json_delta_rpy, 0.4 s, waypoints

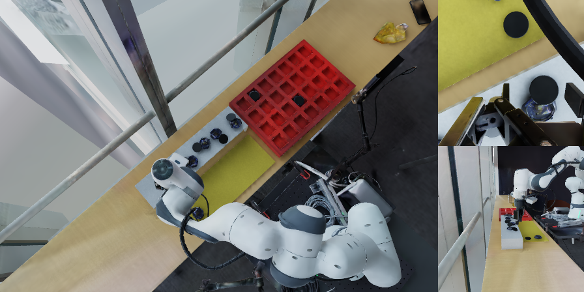R 619 338 128, 2 -2 -100, 46 89 0, 66. Camera 341 362 1466, 20 -19 -96, -67 -74 1

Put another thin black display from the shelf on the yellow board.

{"arm": {"position": {"x": 19.6, "y": 5.9, "z": -8.6}, "rotation": {"roll": 0.8, "pitch": 1.3, "yaw": -3.6}}}
